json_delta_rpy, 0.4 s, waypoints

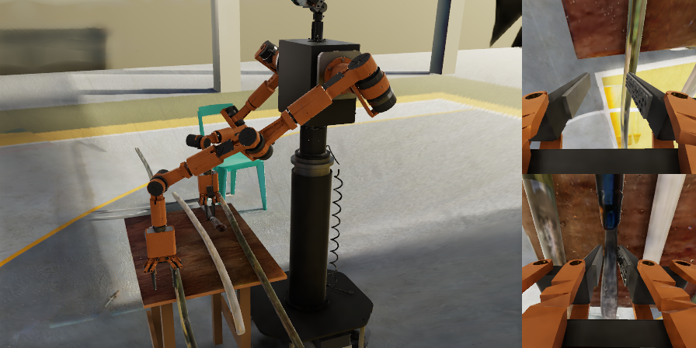R 327 -314 35, -2 0 -100, 100 0 -2, 21. L 617 243 81, 0 1 -100, -100 9 0, 51. Base. Camera 773 1536 911, -33 -88 -34, -94 35 0

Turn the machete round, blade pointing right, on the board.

{"right": {"position": {"x": -0.7, "y": -1.9, "z": -12.0}, "grip": 0.00}, "left": {"position": {"x": -0.2, "y": -0.3, "z": 0.0}, "rotation": {"roll": -0.3, "pitch": 0.4, "yaw": 0.1}, "grip": 0.73}, "base": {"forward": -0.1, "left": -0.1, "turn_left": 0.0}}
